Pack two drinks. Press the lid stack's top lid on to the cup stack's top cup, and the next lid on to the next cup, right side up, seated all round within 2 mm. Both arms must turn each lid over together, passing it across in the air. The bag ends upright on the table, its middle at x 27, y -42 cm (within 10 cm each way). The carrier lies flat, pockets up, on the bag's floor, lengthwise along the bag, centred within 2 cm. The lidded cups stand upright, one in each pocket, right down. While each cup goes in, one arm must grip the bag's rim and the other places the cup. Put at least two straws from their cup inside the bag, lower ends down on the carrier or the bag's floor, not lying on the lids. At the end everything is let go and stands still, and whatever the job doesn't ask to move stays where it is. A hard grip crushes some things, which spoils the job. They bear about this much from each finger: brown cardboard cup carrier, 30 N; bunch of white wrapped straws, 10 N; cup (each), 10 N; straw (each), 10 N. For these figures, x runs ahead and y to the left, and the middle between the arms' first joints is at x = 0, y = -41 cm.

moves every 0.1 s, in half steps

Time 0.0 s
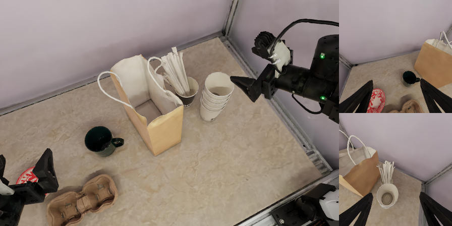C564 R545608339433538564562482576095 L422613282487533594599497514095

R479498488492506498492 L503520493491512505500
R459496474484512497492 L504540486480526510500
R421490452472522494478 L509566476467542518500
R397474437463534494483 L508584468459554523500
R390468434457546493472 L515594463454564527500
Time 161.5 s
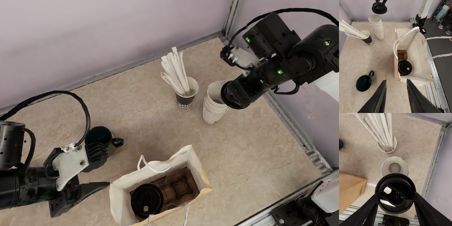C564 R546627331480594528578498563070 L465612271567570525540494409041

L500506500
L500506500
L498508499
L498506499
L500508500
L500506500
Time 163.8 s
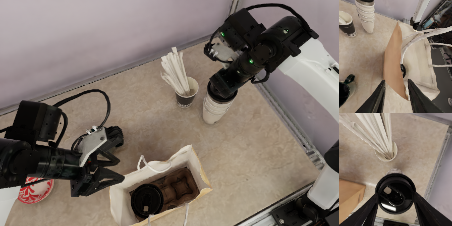C564 R538634340483596523578498563070 L471623275574567503538462416046

R500514500 L518514504490498498500
R500512500 L521512503492498498500
R500510500 L522512504494498499500
R500508500 L522510506495498497500
R500506500 L518514508
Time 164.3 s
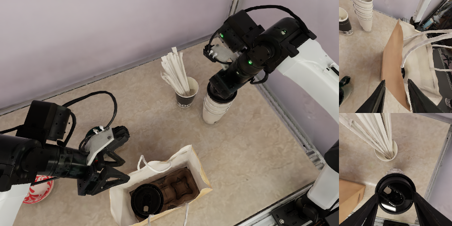C564 R538635340484596523578498563070 L474625275574567500537459417046

R500504500 L514514509
L510512507
L509510504
L508508502
L508508502
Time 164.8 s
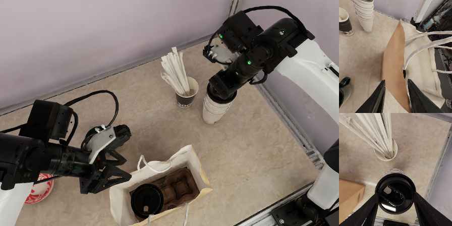C564 R538636340484596522577498563070 L474626276574567501538459417046

L509508500
L507506499
L504504500
hold
hold
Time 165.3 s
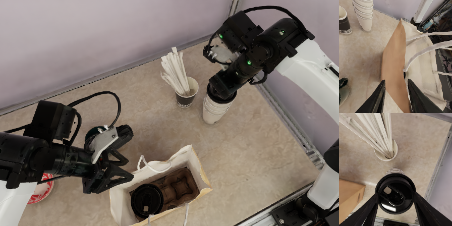C564 R538636340484596522577498563070 L475627276575566500538457418046

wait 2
R500502500
R500506500
R500510500
R500514500
R500514500
R500512500
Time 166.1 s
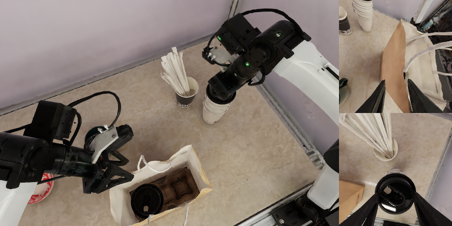C564 R538638340485596522577498563070 L475627276575566500538457418046

R501514498
R504514495501500498500
R505516494497500497500
R506522492
R505522494
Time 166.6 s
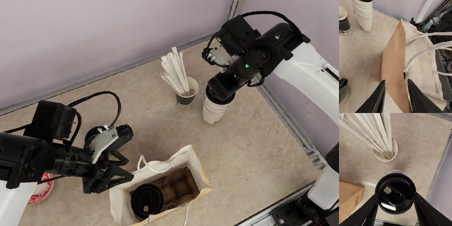C564 R538639340484596523577498563070 L475627276575566500538457418046

R506522492
R505522494495500496500
R505522494495500496500
R505522494495500496500
R505522494495500496500
R505522494495500496500
R505522494495500496500
R503506495 L500500500499500502495
R502492496498500499500 L500500500499500502495
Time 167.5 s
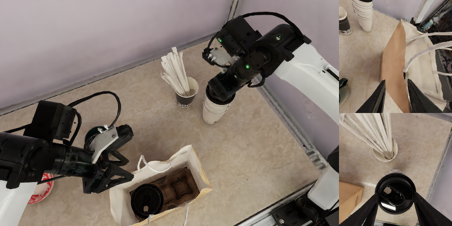C564 R538639340483596523577498563070 L475627276575566500538457418043

R501480498 L499500502499500502494
R500468500 L498500504499500502494
R500452500 L497496505502500501495
R502444496502500501500 L497496505502500501494
R507436490505500503500 L496496505502500501494
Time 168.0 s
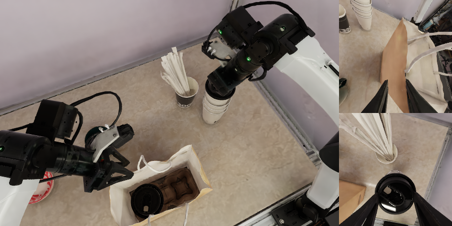C564 R537633341483596524577498563070 L475627276575566499538456419034

R512432484506500505500 L497498505502500501494
R515422481509500509500 L497500505502500501494
R518408480515498511500 L498502504502500501494
R522386471522492519500 L498504504502500501494
R528366462528486526500 L497508505504500502494
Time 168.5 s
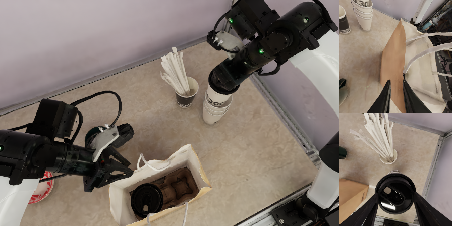C564 R538622340478593528577498564070 L476627276575566498538455419024

R529360436530472531500 L497508505504500502494
R524362419528460535500 L496510505503500503494
R509388399524446533500 L495512506504500506494
R496422390517436530500 L492512507506500507494
R485448390512432526500 L492514507506500507494
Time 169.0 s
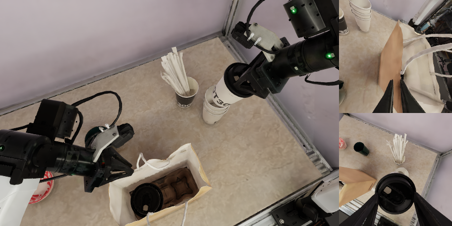C564 R543603324455584531560502580070 L476626276577564497536453419014

R476452390512428527500 L491514509505500509495
R473446386513426528500 L491516509505500509495
R474442380514424531500 L490516508505500509495
R475440372514424531500 L490516508505500509495
R480444367511424529500 L490518508505500509495
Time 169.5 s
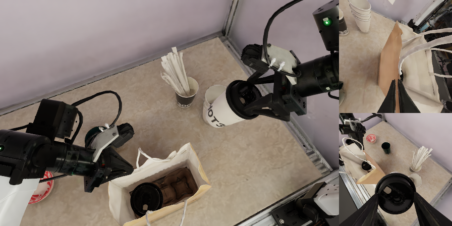C564 R539595307435575514524503597070 L476626276577563497536453419007

R483452373508430526500 L490518508505500509495
R487458384506434525500 L490518508504500511495
R493468415504454520500 L490518508504498511507
R499474440504470515500 L490518508504498511500
R501480459502482510500 L490518508504498511500
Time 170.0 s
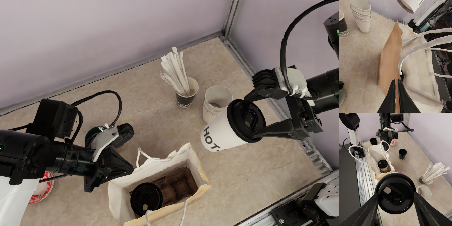C564 R537590294427568497497500600070 L476626276577563498536454419007

R502484468501486507500 L490518508504498511500
R502488472499490506500 L490518507504498511500
R503488475499490506500 L490518507504498511500
R501488478500492504500 L490518507504500511500
R503490484500496504500 L490518508504498511500
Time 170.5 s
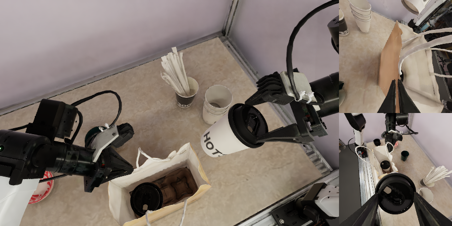C564 R537589291426566494492500600070 L476626276577563498536454419007

R502494490 L490518508504498511500
R501496498 L490518508504498511500
L490518508504498511500
R497504505 L490518508504498511500
R497504505 L490518508504498511500
R497504505 L490518507502500510500
R497504505 L490518508504498511500
R497504505 L490518507504498511500
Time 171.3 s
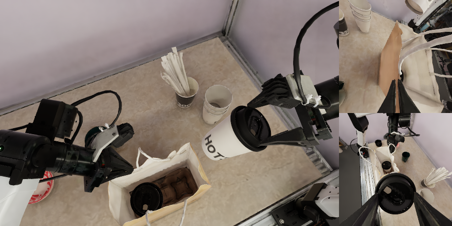C564 R537588290425565493491500600070 L476626276577564498536454419007

R497504505 L490518507504500511500
R497502505 L490518507502500510500
R497502505 L490518508504498511500
R497500505 L490518508504498511500
R498500504 L490518507502500510500
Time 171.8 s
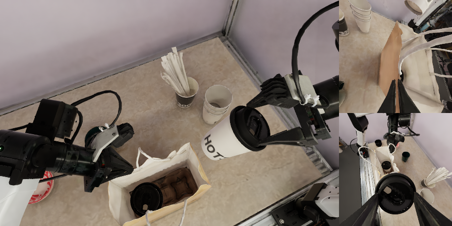C564 R537589290425565493491500600070 L476626276577564498536454419007

L490518507502500510500
L490516507503500508500
L490518507503500508500
L495506502507500508514
L499494497511498505510
L487480499514498504514
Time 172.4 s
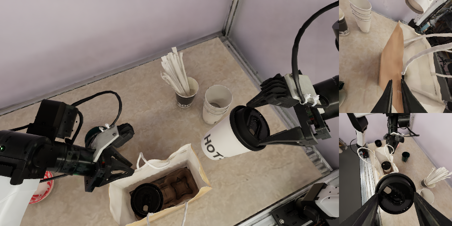C564 R537589290425565493491500600070 L476627276577564498536454419018

L474462499514498502505
L462444502521498503511
L453428496526500501508
L450440488530498507510
L453452478533498515505
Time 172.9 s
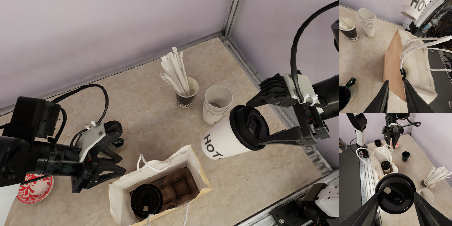C564 R537589290425566493492500600070 L471620276576565505537462415033

L464456468537500519507
L470444469547500522500
L474444475552500522506
L477452483550500521500
L482466496540500514500
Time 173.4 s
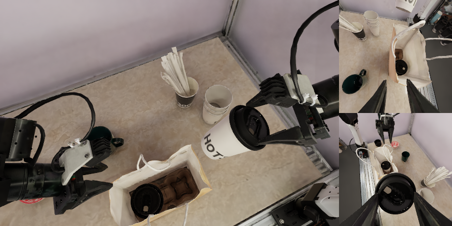C564 R537589290425566494492500600070 L466615270568571517541482411040

L491474505531502510500
L498480510522502506500
L499482506518502504500
L501482503514502502500
L501482503513502501500
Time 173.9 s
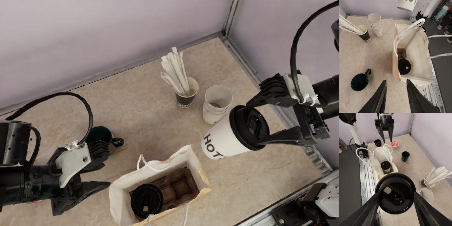C564 R537589290425566494492500600070 L465615271566572521541489410040

L501480498513502501500
L501482498511502501500
L500484496506500501500
L499492497
hold
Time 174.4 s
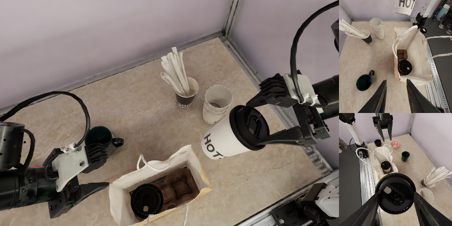C564 R537589290425566494492500600070 L465612270566571525541494409040

L499506502
L499506502
L501504503
L499504502
L499504502
L499506502
L499506502
L501508503
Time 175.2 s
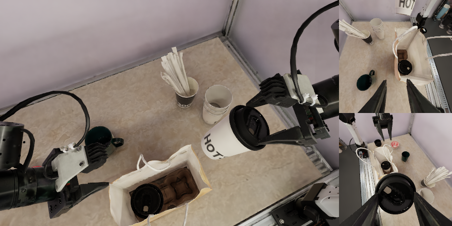C564 R537589290425566494492500600070 L465612271566571525541494409040

L501506503
L500504500
hold
hold
hold
L511514505490500498500
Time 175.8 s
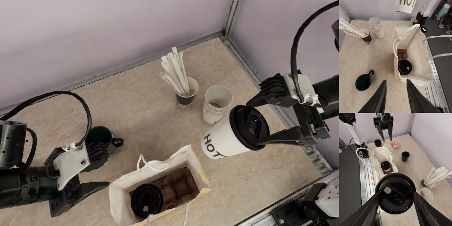C564 R537589290425566494492500600070 L465613271566571524541493409040

L521532512478502496500
L532548517469502495500
L537558515465502495500
L531544503470502493500
L530524496482500492500
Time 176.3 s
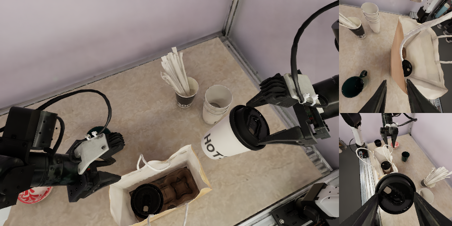C564 R537589290425566494492500600070 L469622275565575513541481411040

L528510496491500491500
L530510496493502490500
L527510499495502491500
L525510503497502492500
L522512504499500493500
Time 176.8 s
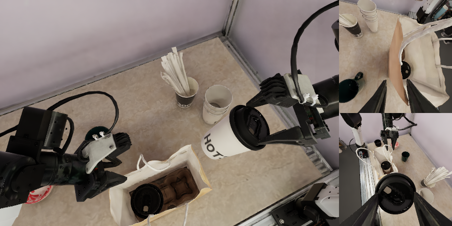C564 R537589290425566494492500600070 L472624275566575511541477412040

L524516505499502493500
L524518505499502493500
L523510506501502494500
L520506505501500494500
L514502502501500494500
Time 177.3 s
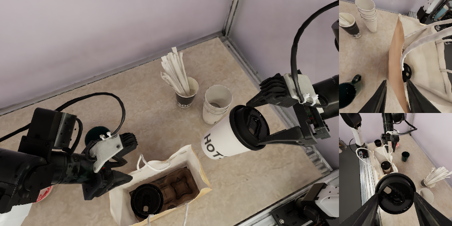C564 R537589290425566494492500600070 L475627275566574510541476412040

L511504501
L509500500
L507498499
L507496499
L508496497
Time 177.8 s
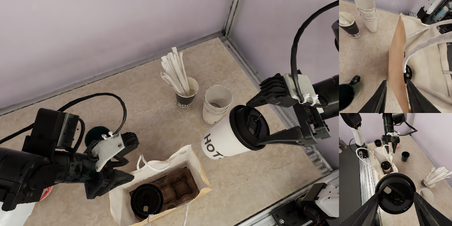C564 R537589290425566494492500600070 L475628276567574510541475412040

L506494496
L502494496
L500492496
L497492497
L497492497
L497492497
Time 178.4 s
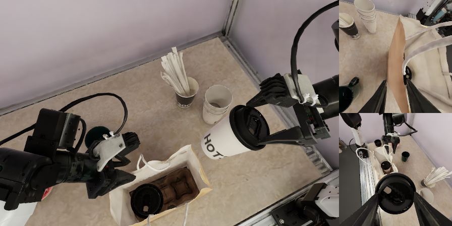C564 R537589290425566494492500600070 L476628276568573510540474412041

L497494497
L499496497
hold
hold
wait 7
L498504499499500502495
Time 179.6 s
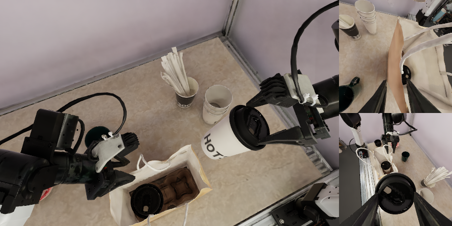C564 R537589290425566494492500600070 L476627276568572510540475412040

L498504499500500500495
L499504502500500500494
L499504502500500500494
L499498502502500501494
L499498502502500501494
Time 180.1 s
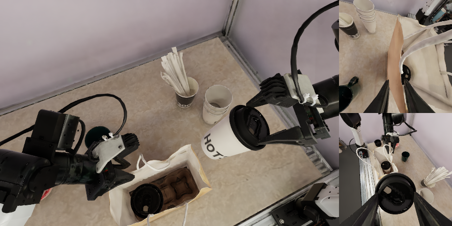C564 R537589290425566494492500600070 L476627275568573509540474412030

L499498502502500501494
L498498504502500501494
L498498504502500501494
L498500504502500501494
L499500502502500501494
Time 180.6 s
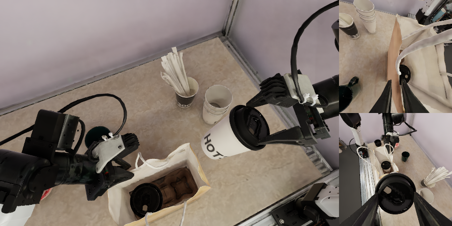C564 R537589290425566494492500600070 L476627275568573510540474412020

L499500502502500501494
L499500502502500501494
L499500502502500501494
L499500502502500501495
L499500502502500501495
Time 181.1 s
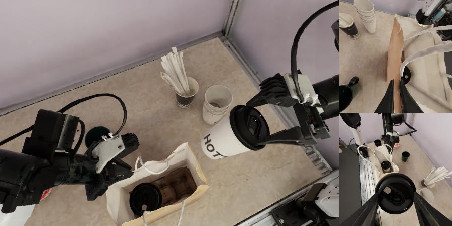C564 R537589290425566494492500600070 L476627275568573510540474412010

L499500502502500501495
L499500502502500501495
L499500502500500500495
hold
L504500495495500496500
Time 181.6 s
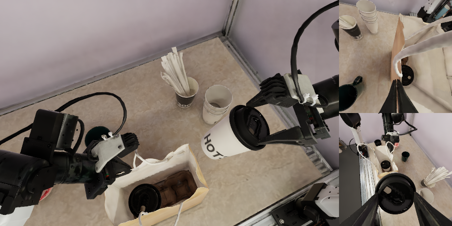C564 R537589290425566494492500600070 L475627276567574512540478411003

L505500494494500495500
L504500495494500495500
L506500496495500496500
L506500496495500496500
L505500498497500497507
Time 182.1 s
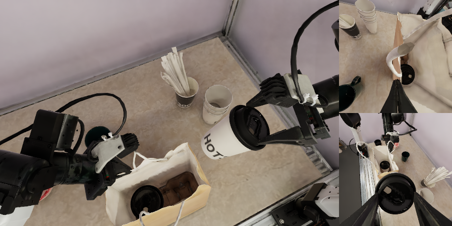C564 R537589290425566494492500600070 L475627276567573511540476412002

hold
L500502504491500496500
L498504508484500492500
L497504512478500490500
L495508511475500488500
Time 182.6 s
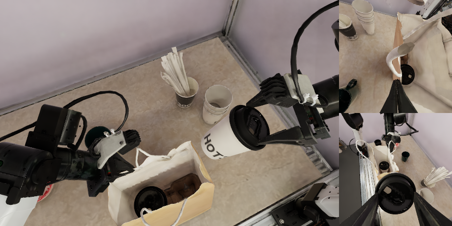C564 R537589290425566494492500600070 L477627277570571506538469413002

L488510508475498488500
L486506502476498489500
L490504498484500492500
L493502497489500495500
L495502497495500497500
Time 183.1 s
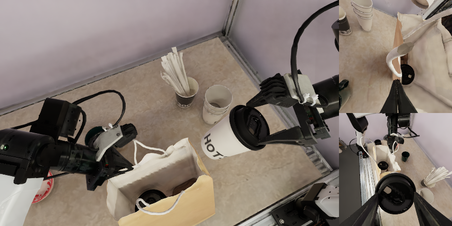C564 R537589290425566494492500600070 L476628277574568499537458417002

L494500499
L492502503
L492502503
L492502503
L494502504
L495502502
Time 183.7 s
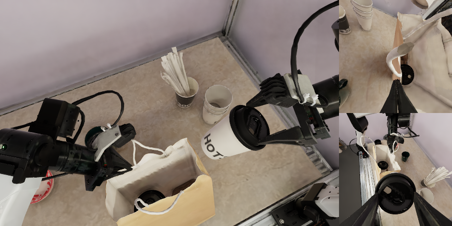C564 R537589290425566494492500600070 L476628277574567498538457418002

hold
hold
hold
hold
L501496498506502505500
L503490495513502510500
